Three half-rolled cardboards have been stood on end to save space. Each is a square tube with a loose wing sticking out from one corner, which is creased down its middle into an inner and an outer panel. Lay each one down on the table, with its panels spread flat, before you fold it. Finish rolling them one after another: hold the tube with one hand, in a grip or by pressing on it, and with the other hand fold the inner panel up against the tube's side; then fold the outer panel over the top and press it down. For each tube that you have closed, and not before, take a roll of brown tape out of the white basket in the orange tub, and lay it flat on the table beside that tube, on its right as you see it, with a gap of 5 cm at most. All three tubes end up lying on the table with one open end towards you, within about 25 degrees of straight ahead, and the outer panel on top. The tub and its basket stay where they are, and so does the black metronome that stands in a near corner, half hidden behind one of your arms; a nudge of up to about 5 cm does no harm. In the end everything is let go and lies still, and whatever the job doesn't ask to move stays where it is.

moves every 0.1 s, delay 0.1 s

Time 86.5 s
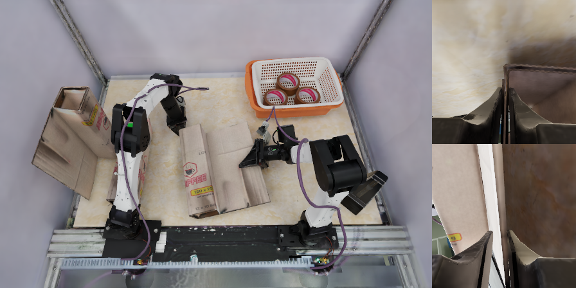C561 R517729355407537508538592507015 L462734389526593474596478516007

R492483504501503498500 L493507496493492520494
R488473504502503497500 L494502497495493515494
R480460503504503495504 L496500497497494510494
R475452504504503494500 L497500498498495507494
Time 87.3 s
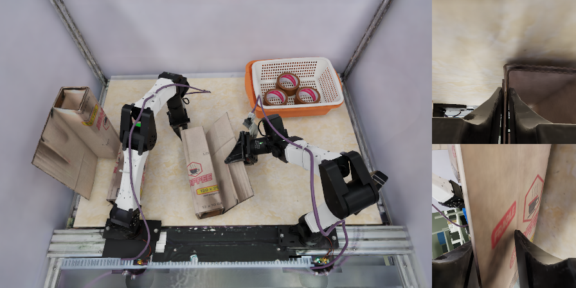C561 R502710351410543505543589514036 L460736388510595469598497522007

R458470502503510479540 L501502499
R461477503504511479525
R468491506503511483523
R472504509501511486508
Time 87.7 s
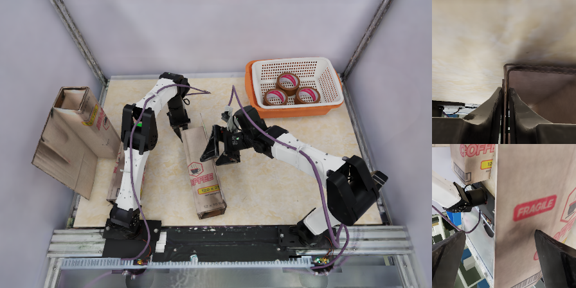C561 R486698346417556506556580520080 L460736387508594468597500524007

R478519511500511490505
R479524512500511493500
R482521513502510497500
R483517515504509500500
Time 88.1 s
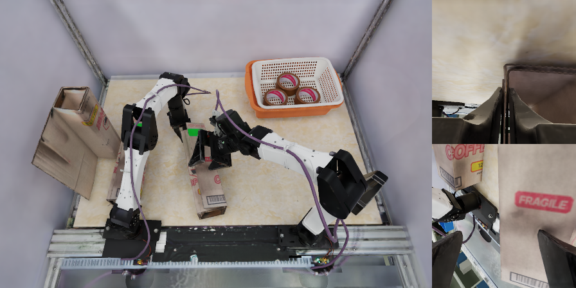C561 R480703344425565506565574516086 L460736387508594468597500524007

R484515516505508502500
R484516516505507502500
R483516514505506501500
R483521512504506500500
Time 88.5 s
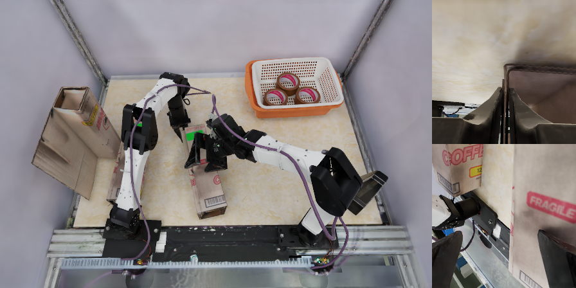C561 R476706344424564508565575515086 L460736387508594468597500524007

R483521510503506499500
R482522508502506498500
R482518507502506496500
R482514507501506495500
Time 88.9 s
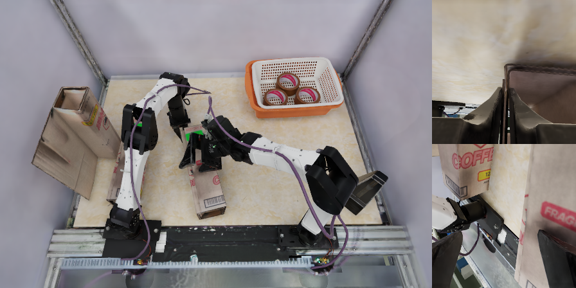C561 R471706344421561509561577517086 L460736387508594468597500523007

R484504507501506495500
R487493507500507495500
R493482508500507495500
R496471510501507497500
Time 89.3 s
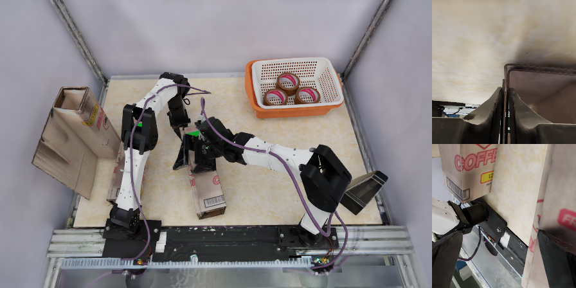C561 R467705342423563509564575517086 L460736387508594468597500523007

R500468514502507499500 L500499500501500500514
R504471515503506500500 L500498500501500500513
R505480513503506500500 L500498500501500500518
R504483514503506500500 L499496498499500500507
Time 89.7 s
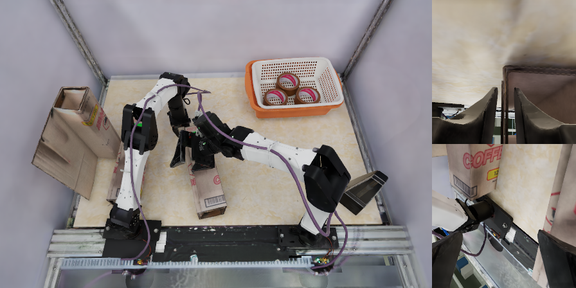C561 R466700342425566508566573515086 L460737388509595469597499524019

R501483514504506502500 L499496497499500500505
R500481515505506503500 L499495496
R498481516506506504500 L498496496
R498481516506506504500 L498496496
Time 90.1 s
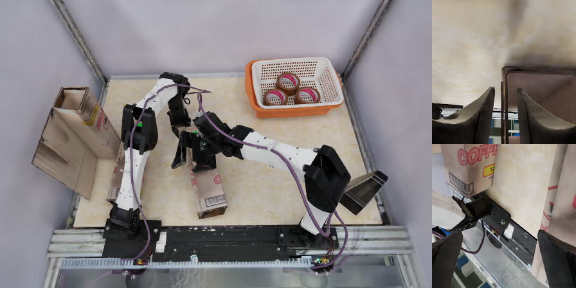C561 R467700341427568507568572514086 L460737389509595470597499524025

R498482515505505504500 L498496496
R498484512505504504500 L498496496
R499489509503503503500 L498496496
R499495506502502502500 L498496496
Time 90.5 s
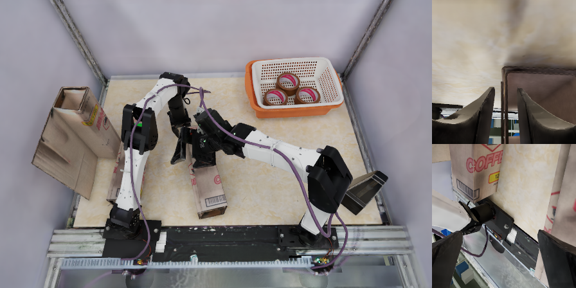C561 R467696344425565513567573515086 L460737388509595469597499524025

R498500503 L499496497
R498501501 L499497498
R499502500 L499497499
R499502499 L500497500
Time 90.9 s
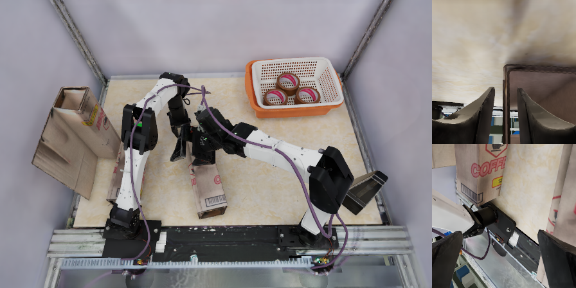C561 R467695345425564514566574515086 L460736388508594468597500524025

R500503499 L500497500
R500504499 L500497500
R500503499 L500497500
R500503499 L500498500
R500504499
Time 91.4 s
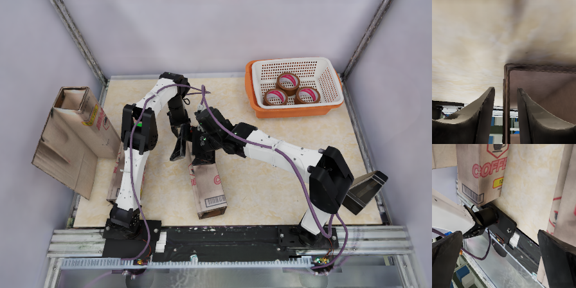C561 R467695345424564514566574515086 L460736388508594468597500524025

R500503499
R500503499
R500503499
R500503499
R500503499
R500503499
R500503499
R500503499
R510504508499502498500 L498499507505500501500
R519504517500503496500 L497498513509500503500
R534504532501506494500 L494491524518501505500
R545503541503508491500 L492485534527500507500
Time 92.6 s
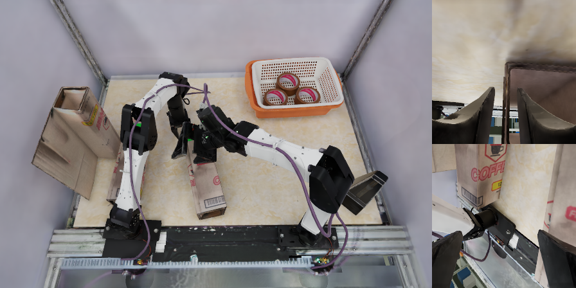C561 R469695349425565516566574513086 L460735388508595470597499524025

R554499548506508490493 L486473537535500511500
R558493552509508489493 L482464538540498515500
R560490555512507488491 L475453533544495519500
R562489556514506487495 L470445528547491522500
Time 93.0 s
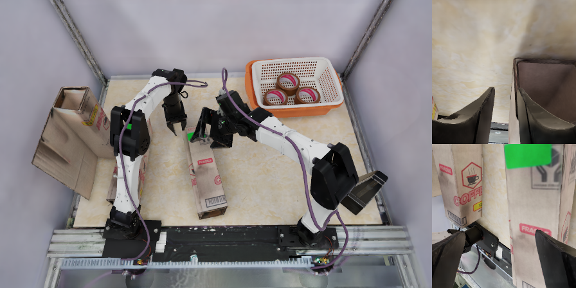C561 R487695368434569529574567507079 L454723393499600500597501523025

R562490556516505485493 L463437522548485522506
R563494556516504483495 L459429521549481522506
R563497556517503481493 L457424522549476518507
R563499556517503480495 L456422521549474515500
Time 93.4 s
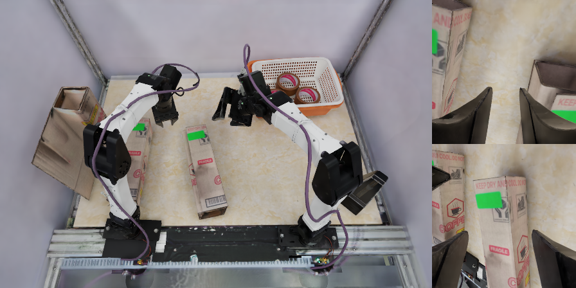C561 R503691385443569544580559511072 L445704392482592533594507532031

R565499556517503478493 L456421518547471511500
R565498556517503478500 L457420514546470508500
R567499556517503477493 L457417511545469504505
R568501555516503476495 L457417506544469502505
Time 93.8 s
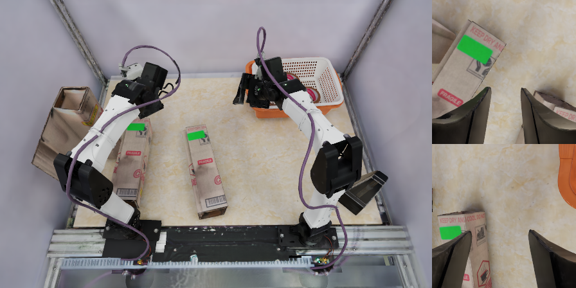C561 R522690403457570557589543515064 L432679390464571561585497553034

R569505555515503476492 L455418502542468500506
R570507556515504476495 L453417499541467498500
R569515551512505478494 L449417497539465497505
R569522546510506479500 L446415495538464497500
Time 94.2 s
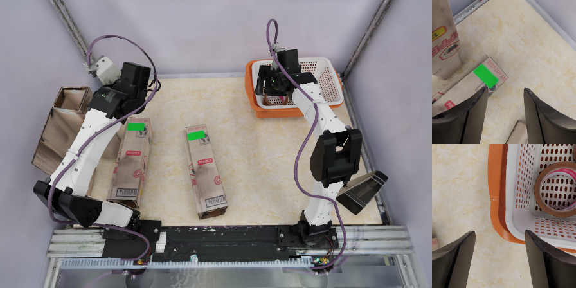C561 R543694419473570567596523514056 L421657386449549571570475567041

R562529538507506482500 L438428497530461499506
R556532532505506484500 L435443499521460502500
R544533521502506488500 L437469509507461504500
R533535512499505492500 L442494519496464506500
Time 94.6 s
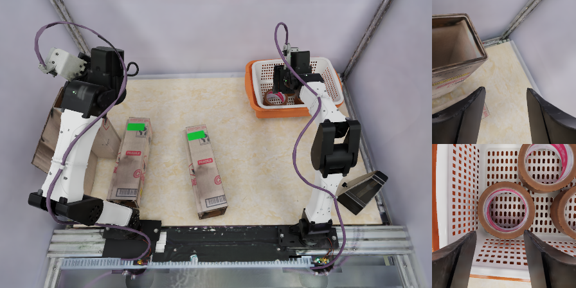C561 R561704429488570571599508508054 L404635381428532562544452576047

R520526505499503494500 L455518523486472507500
R511515503500502496500 L465531520482479507500
R506506502501501497500 L478523510487487506500
R505502503501501497500 L486510504494491506500
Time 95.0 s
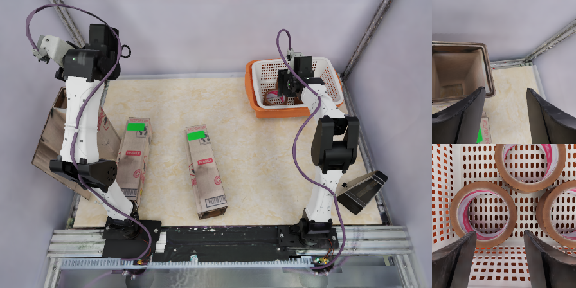C561 R567711431493571570600505506054 L392639388416537538525463590047

R504503501 L490498501500494506500
R504504501 L491494504503494506500
R504504501 L492493506504495506500
R503504500 L492493506504495506500
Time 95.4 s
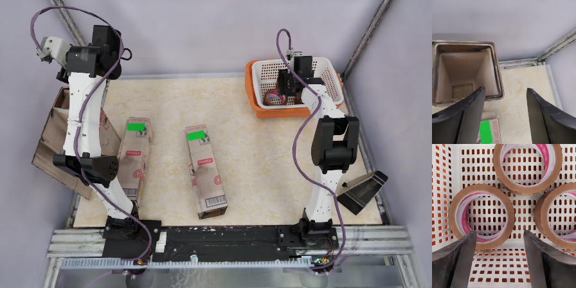C561 R567710431494570571600503505054 L391642387415539535523469592047

R501504499 L493494506504495505500
R500504499 L494495507503496504500
R500502499 L496498507502497503500
L498500505
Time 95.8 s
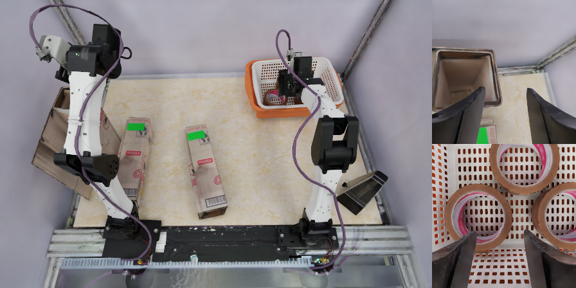C561 R568711431495571571600502505054 L389640387412535532521467592047

L500501502
hold
hold
hold
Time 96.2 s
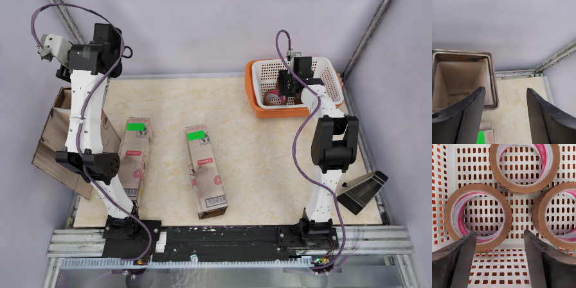C561 R568711431495571571600502505054 L389640388411533531520467592047

hold
R501506503500500501494 L496509501496499499500
R502512506500500501494 L491518503492497499500
R503520510500501501492 L484529505486496500491
R505527513500501501495 L480537505481496500491
R506529514501501501493 L480539503478498500491
